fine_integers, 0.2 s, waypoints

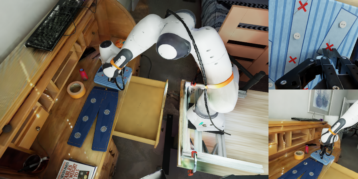R 605 -166 170, -1 1 -100, -7 100 1, 15. Camera 315 458 1109, 11 -52 -85, -98 -20 0
60468,-16586,17021,1053,-31340,-101,1481

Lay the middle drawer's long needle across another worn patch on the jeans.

53400,-14857,19873,5166,-31093,-715,1478
